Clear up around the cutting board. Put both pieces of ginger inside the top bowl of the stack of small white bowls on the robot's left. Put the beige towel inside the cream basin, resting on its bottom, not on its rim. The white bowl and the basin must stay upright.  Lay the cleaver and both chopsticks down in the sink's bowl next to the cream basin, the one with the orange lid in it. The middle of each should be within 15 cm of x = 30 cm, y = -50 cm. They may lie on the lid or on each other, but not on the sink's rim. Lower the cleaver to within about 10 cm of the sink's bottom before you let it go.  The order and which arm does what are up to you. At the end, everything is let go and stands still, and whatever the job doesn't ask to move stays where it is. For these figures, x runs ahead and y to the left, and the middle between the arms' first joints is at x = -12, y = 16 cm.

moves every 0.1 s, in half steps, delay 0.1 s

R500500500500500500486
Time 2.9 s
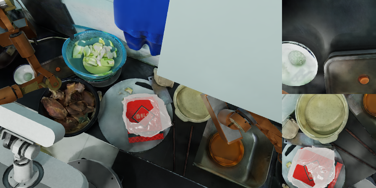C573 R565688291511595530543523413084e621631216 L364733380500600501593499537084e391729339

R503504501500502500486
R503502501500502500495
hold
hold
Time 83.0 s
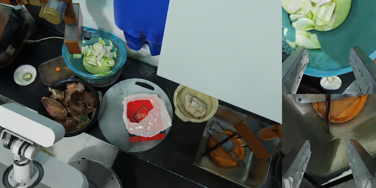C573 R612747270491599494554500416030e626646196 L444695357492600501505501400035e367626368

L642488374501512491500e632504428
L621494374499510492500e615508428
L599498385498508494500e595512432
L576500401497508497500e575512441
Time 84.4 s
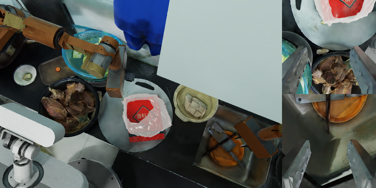C573 R612747270491599494554500416030e626646196 L484696319502600500491500400035e403630346

L504652535499540492500e485564543
L493678529497548493500e481576547
L478684520497552493500e478580546
L467670505495550493500e476574540
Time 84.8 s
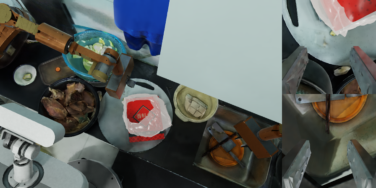C573 R612747270491599494554500416030e626646196 L485723325507600499465501406035e401640353

L464634496493540494500e478560531
L473582492496524495500e486538519
L488532496499508498500e494516507
L499506498
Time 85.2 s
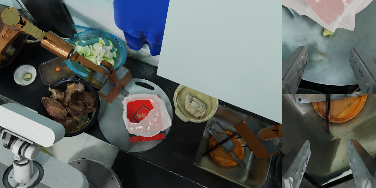C573 R612747270491599494554500416030e626646196 L478752326510599493439501421035e397653360

hold
hold
hold
L504530500e507520497
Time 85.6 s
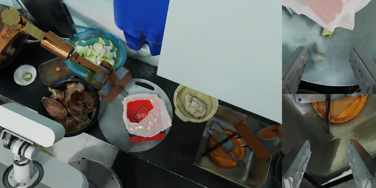C573 R612747270491599494554500416030e626646196 L478752326510599493439501421035e397654360

L513588495e523556488
L511604489e526564485
L502556490e513536490
L501512497
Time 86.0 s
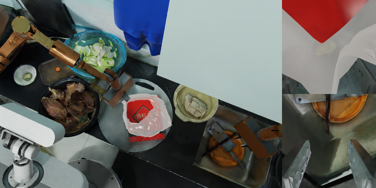C573 R612747270491599494554500416030e626646196 L479766324510599493438500421035e400662358

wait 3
L500502500
L500504500
L500506500
hold
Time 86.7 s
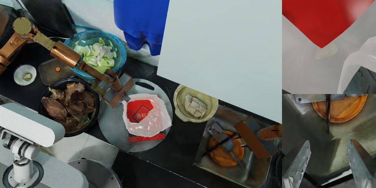C573 R612747270491599494554500416030e626646196 L480767324510599493438501421035e400663358

L500504500
L500504500
L500504500
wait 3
L498498501
L498496501
hold
L500500500500500500495
L500500500500500500495
L500500500500500500490
L500500500500500500490
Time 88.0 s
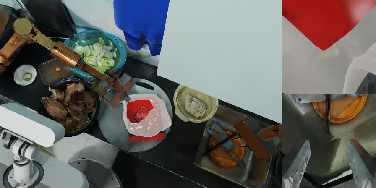C573 R612747270491599494554500416030e626646196 L480768324510599493438501421028e400663358

L500500500500500500490
L500500500500500500490
L499500498500500500491
L500500500500500500491
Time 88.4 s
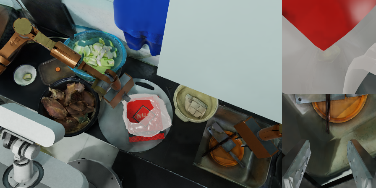C573 R612747270491599494554500416030e626646196 L480768324510599493438501421017e400663358

L500500500500500500495
L500500500500500500495
L500500500500500500495
L500500500500500500505
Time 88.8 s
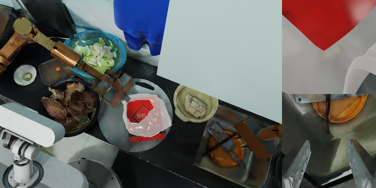C573 R612747270491599494554500416030e626646196 L480768324510599493438501421017e400663358

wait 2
L495480504
L490460508
L491446510
L492440508
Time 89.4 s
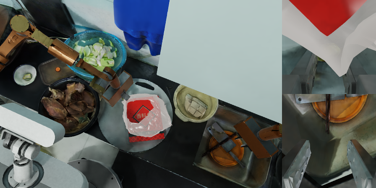C573 R612747270491599494554500416030e626646196 L479764325510599493438501421017e399661359

L495438504
L497438503
L507426491502486504500
L515412479502470506500
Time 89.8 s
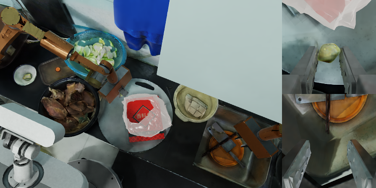C573 R612747270491599494554500416030e626646196 L478752326510599493439501421017e396653360

L517398478502466506500
L514392486502466506500
L512390488503464507500
L510390487503464507500
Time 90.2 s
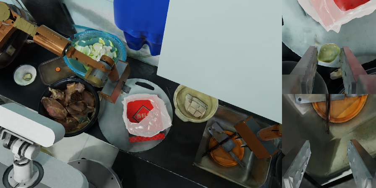C573 R612747270491599494554500416030e626646196 L480729322506600497463499407017e399638354

L510394487502466506500
L511396489502466506500
L507416491502472506500
L505434491503480503500
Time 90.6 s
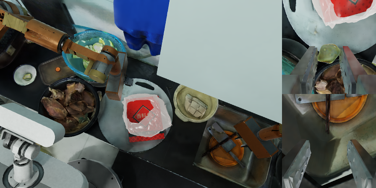C573 R612747270491599494554500416030e626646196 L482707320501600500488500401017e401625346

L503464497503490501500
L502490499
hold
hold
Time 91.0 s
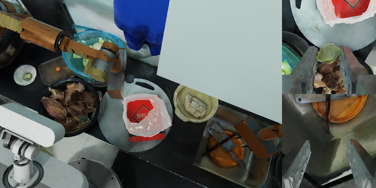C573 R612747270491599494554500416030e626646196 L482700319501600501495501400017e402621342

hold
L495498509500498500500e495500504
L478496531501492502500e481494517
L453492559502482506500e461488531
L427488585501474508500e438482548
L402486603501468508500e415480557
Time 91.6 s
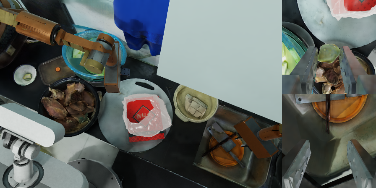C573 R612747270491599494554500416030e626646196 L476699327498600501504501400017e396620347

L376486614500460511500e393480566
L355490615498456512500e376484567
L335494610496452512500e358488565
L319500595495450513500e345496560
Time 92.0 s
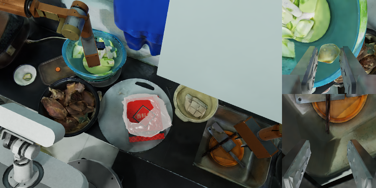C573 R612747270491599494554500416030e626646196 L448697351490599499533503406017e373616360

L306508576493450514500e335506551
L303516552489450515500e330518540
L306522524485452515500e330532529
L314528501482454514500e332542518
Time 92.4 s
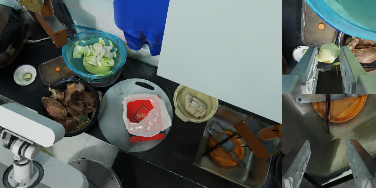C573 R612747270491599494554500416030e626646196 L413699364482598489562503421017e344617370

L329532480481458512500e340550506
L348534462481462512500e353558496
L367532451480468510500e370562489
L389530447480474508500e385562483
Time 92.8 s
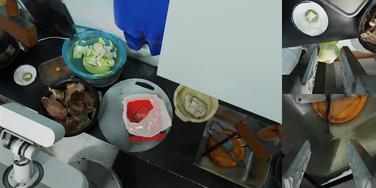C573 R612747270491599494554500416030e626646196 L373707360478592468584502446017e308629371

L412526445481478506500e405558481
L434522450484482504500e425550481
L453516461490488502500e448538485
L476508478494494502500e472522490
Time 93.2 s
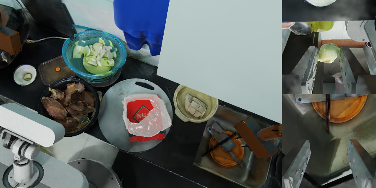C573 R612747270491599494554500416030e626646196 L357712350479587454591500459017e290639368

L492502492e490508498
hold
hold
hold
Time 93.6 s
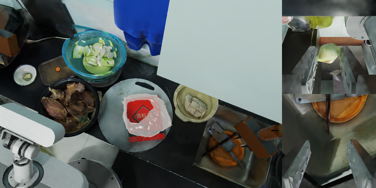C573 R612747270491599494554500416030e626646196 L353713347480585452592500462017e286643367

hold
L502522504e502508504
L507576512500498500500e509526511
L506636515500496500500e517548521
L493678509e520566522
L478688498e517572521
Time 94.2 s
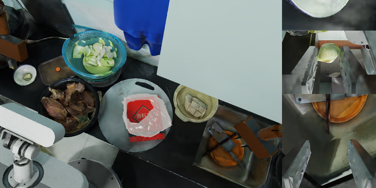C573 R612747270491599494554500416030e626646196 L355733349481586452593499463017e289649370

L468662490499504503500e514564514
L473606487e508544508
L487542490e503518503
L497508497
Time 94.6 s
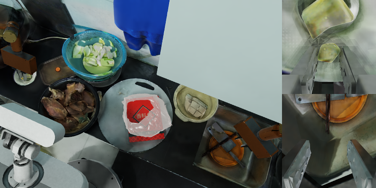C573 R612747270491599494554500416030e626646196 L349760348479585452592501461017e291660372

hold
hold
hold
L500498500499500498514
L500496500499500498509
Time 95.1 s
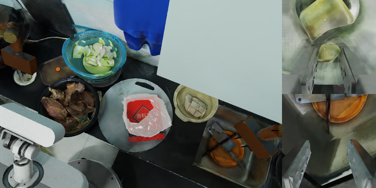C573 R612747270491599494554500416030e626646196 L350761348480585451592500461021e291660372

L502468504
L505440507
L510416504
L513404499
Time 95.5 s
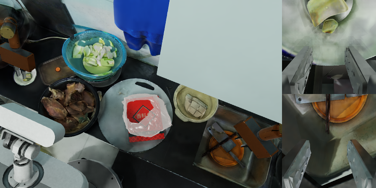C573 R612747270491599494554500416030e626646196 L350755349480585452592500461026e290658372

L513416499
L511434500e494494496
L506466500e497504497
L502492499
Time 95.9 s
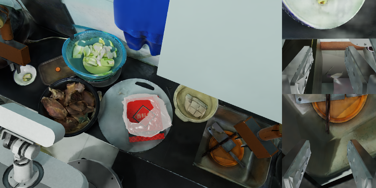C573 R612747270491599494554500416030e626646196 L353737348480585452592499461026e287654370

hold
hold
hold
hold
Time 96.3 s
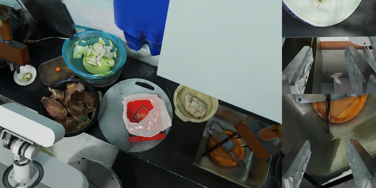C573 R612747270491599494554500416030e626646196 L353736348480585452592499461026e287654370

hold
hold
hold
hold
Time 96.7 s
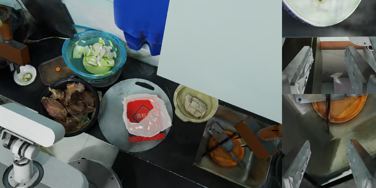C573 R612747270491599494554500416030e626646196 L353736348480585452592499461026e287654370

hold
hold
hold
hold
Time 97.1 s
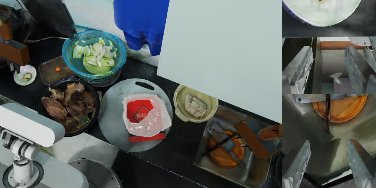C573 R612747270491599494554500416030e626646196 L353736348480585452592499461026e287654370

done
